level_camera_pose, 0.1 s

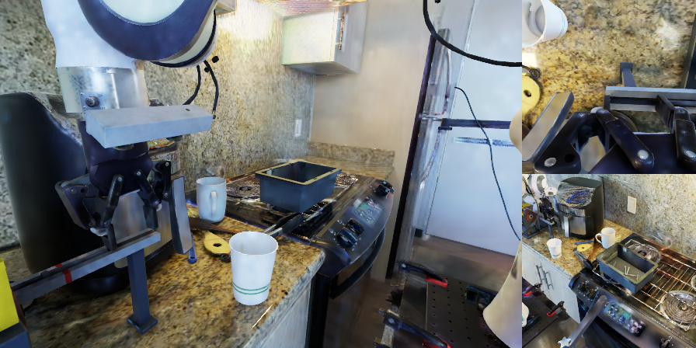R -180 181 334, 3 100 6, -55 7 -83, 56. Camera 319, 1 25 97, 100 -3 0
R455545333503600506445507417056

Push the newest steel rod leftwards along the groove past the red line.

R453547329505600506445507417055
